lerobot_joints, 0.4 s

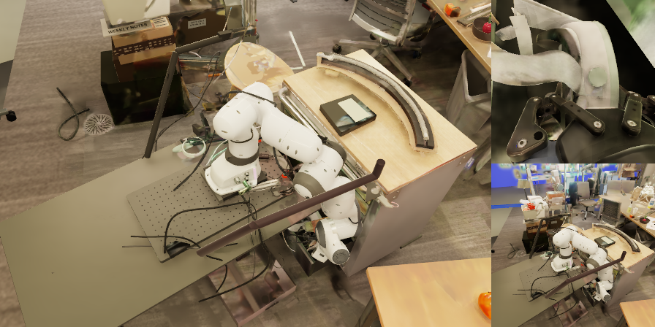R joints -68 91 8 -89 38 137 0, 206 264 -478, -71 25 -66, 26 96 9, 85. Camera 895 -504 1239, -54 31 -78, 50 87 0
{"j1.pos": -67.8, "j2.pos": 91.2, "j3.pos": 7.8, "j4.pos": -88.7, "j5.pos": 37.6, "j6.pos": 136.6, "j7.pos": 0.0, "grip.pos": 98}

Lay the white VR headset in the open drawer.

{"j1.pos": -67.0, "j2.pos": 93.5, "j3.pos": 7.5, "j4.pos": -86.6, "j5.pos": 38.3, "j6.pos": 138.1, "j7.pos": 0.7, "grip.pos": 100}
